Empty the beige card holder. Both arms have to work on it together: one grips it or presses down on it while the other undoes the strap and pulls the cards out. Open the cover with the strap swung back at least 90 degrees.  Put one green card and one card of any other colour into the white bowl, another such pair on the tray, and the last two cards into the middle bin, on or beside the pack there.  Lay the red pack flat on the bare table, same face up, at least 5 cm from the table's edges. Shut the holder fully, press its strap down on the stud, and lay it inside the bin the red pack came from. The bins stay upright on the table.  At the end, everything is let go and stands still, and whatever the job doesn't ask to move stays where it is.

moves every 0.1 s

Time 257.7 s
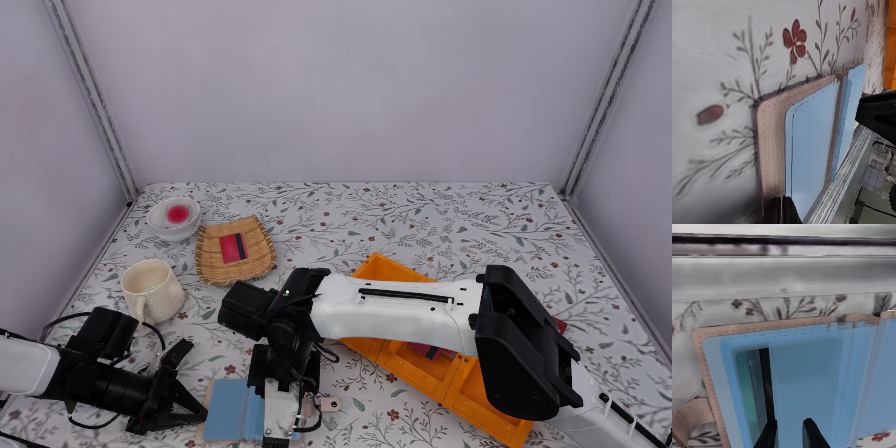C540 R472662334477597502403477500014 L445663329581559498559419499000

R491475499500500511500 L499502498
R491475499499499510500 L499502498
R491475499499499508500 L499502498
R491475500500500508500 L499502498
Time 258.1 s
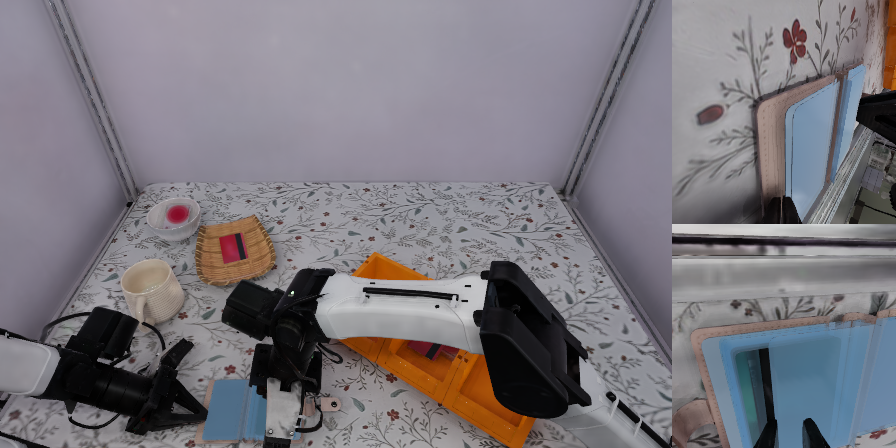C540 R472662334475597502403475500014 L445663329581559498559419499000

R491476499500499508500 L499502498
R491476499500499508500 L499502498
R491476500500500507500 L499502498
R492478500500500507500 L499502498
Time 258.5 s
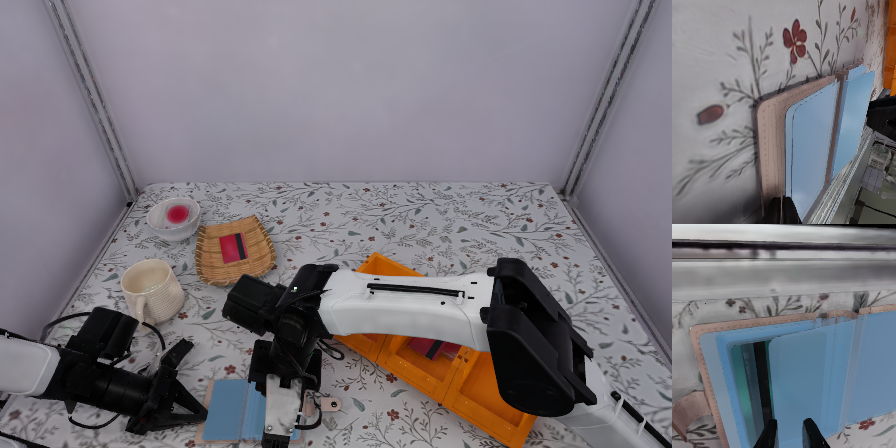C540 R471658334471596501404471500014 L445663329581559498559419499000

R493486501501500505500 L499502498
R498495501 L499502498
R504505501501501497500 L499502498
R509510501500501494500 L499502498
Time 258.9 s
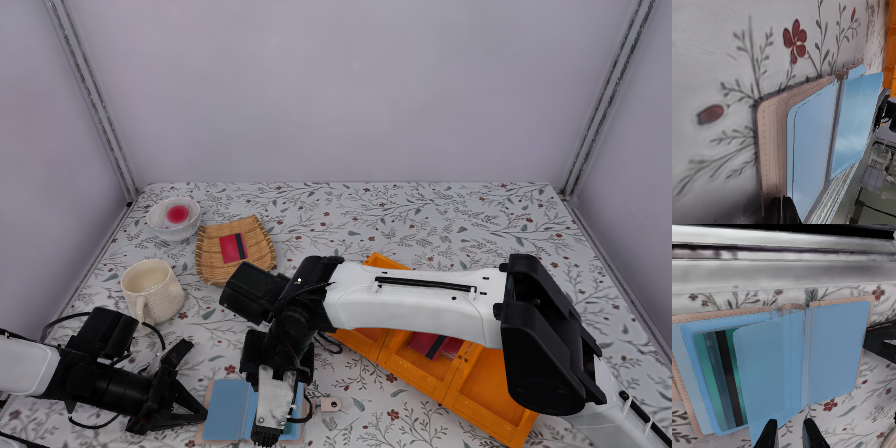C540 R467653334463593501407463499014 L445663329581559498559419499000

R510510501500501494500 L499502498
R510509500500501494500 L499502498
R509509501500501494500 L499502498
R507508501500501495500 L499502498
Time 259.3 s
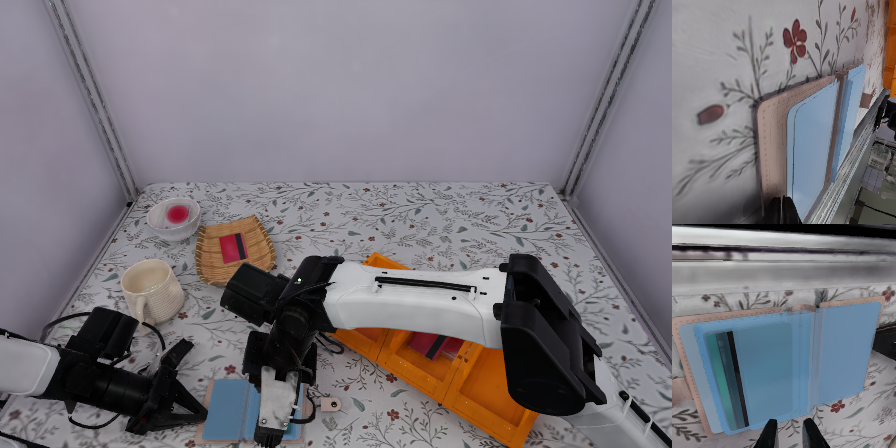C540 R469654334466594501406466500014 L445663329581559498559419499000

R504507501500501497500 L499502498
R501506501 L499502498
R500507501 L499501498
R500507500 L499502498
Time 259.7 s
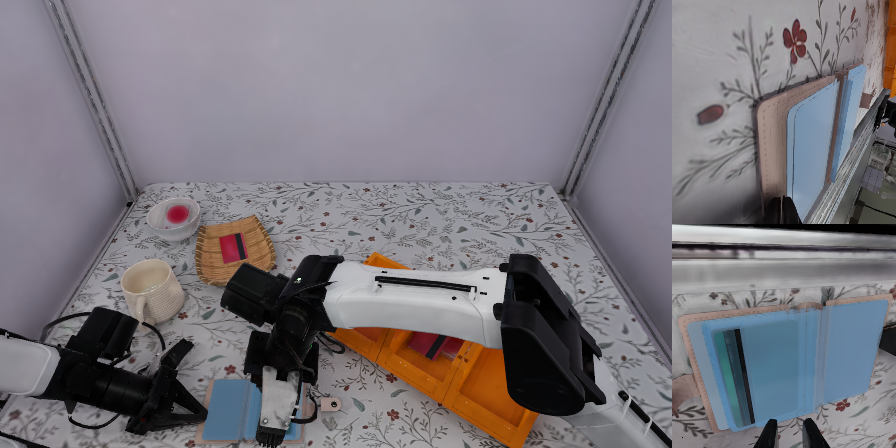C540 R470654334467595502405467500014 L445663329581559498559419499000

R500506500 L499502498
R499502500 L499502498
L499502498
L499502498
L499502498
R510497503500500508495 L501492498
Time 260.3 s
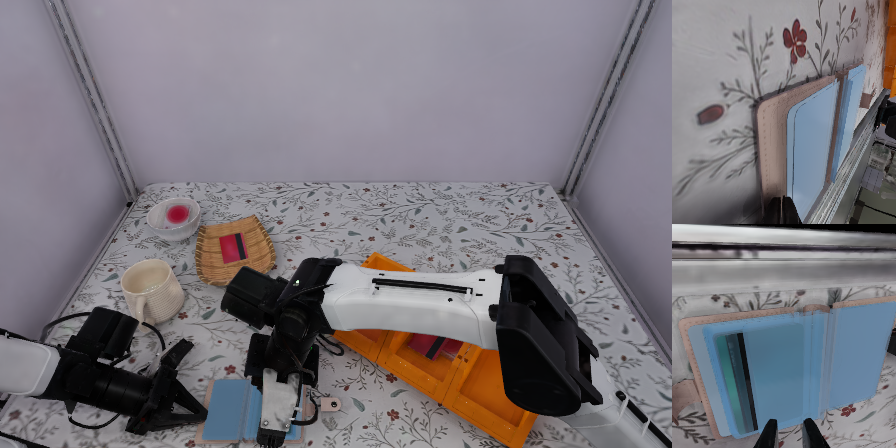C540 R470656334468595502405468500013 L445663329581559498559419499000

R521495506500500515495 L503483498499500502500
R528493506501502521495 L507477498499500507509
R517474514504505529500 L514471501500501509509
R508473517505509532500 L523468508502502513524
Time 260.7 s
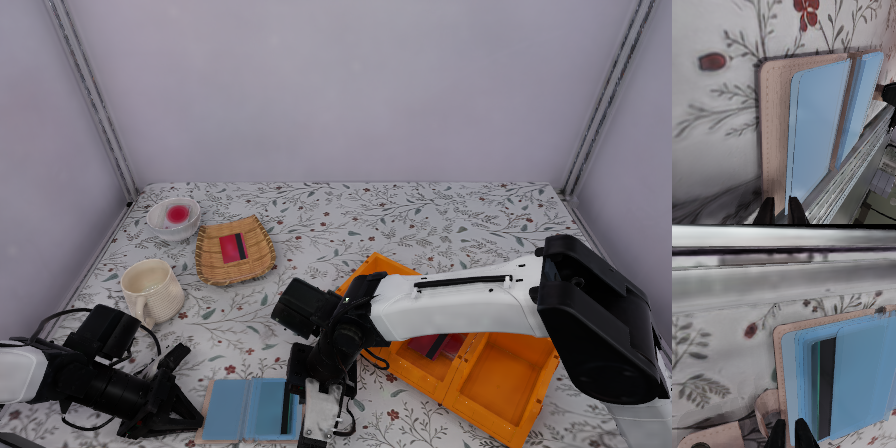C540 R484661334461592502408461505005 L444661325573568495568427502010

R501476515506511533500 L527468513503500517517
R500478513506513532495 L529473514503498520526
R501477514506514532495 L529476514503497521517
R497476513505511525500 L528481514503495522518
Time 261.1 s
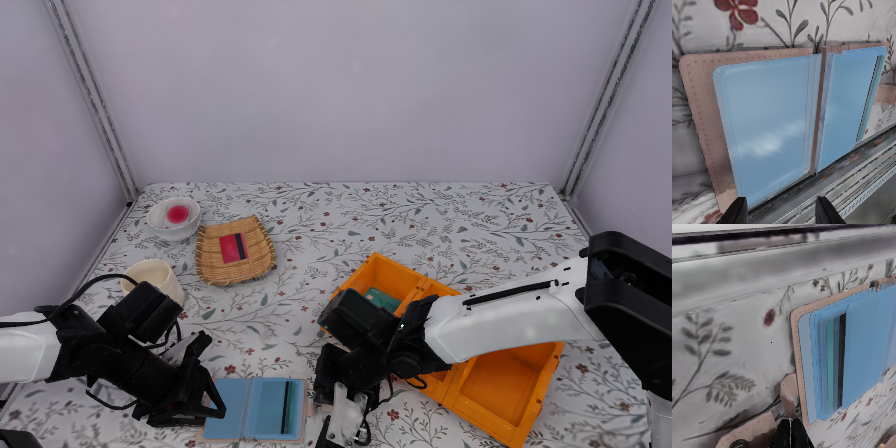C540 R488661335443581511420442513000 L451657325553584493584446499041

R494477513504507518500 L528483514503495522509
R490476512504504513500 L530485513504496521513
R491478509503502510505 L531486512505496521509
R495482507503502508500 L531488511505497519513
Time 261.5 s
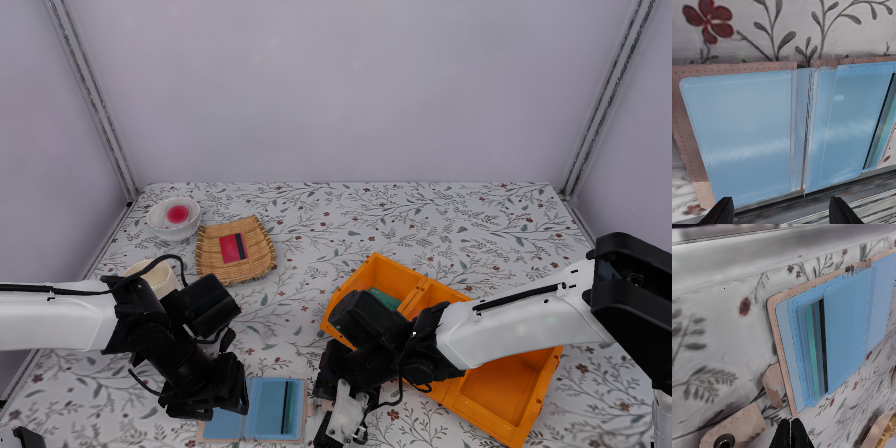C540 R487659336437576514426435515000 L457657327527596494596473498057

R497484506502502506500 L529488509504497516508
R498486505502501505500 L526487508504497512505
R499489504502501504500 L520487506503497505500
R499494502 L520487505503498503509
